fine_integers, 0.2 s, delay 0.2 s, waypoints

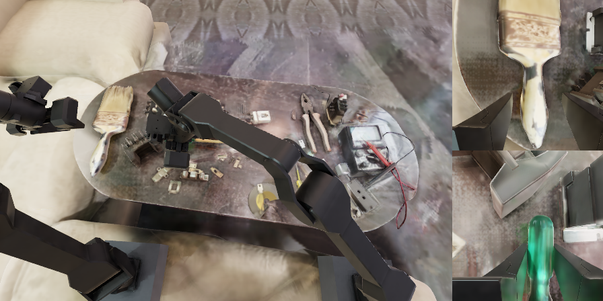R 349 215 30, 21 44 -87, 97 0 23, 18. L 326 455 111, 27 -29 -92, 2 -95 31, 45. Camera 51 45 590, 43 3 -90, 6 -100 0
34928,21468,3050,-19942,-21034,-7161,1806,32552,45519,11068,28042,885,3772,4465

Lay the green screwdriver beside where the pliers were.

35041,21539,2174,-19932,-21031,-7141,416,32510,45552,11069,28136,917,3626,4446
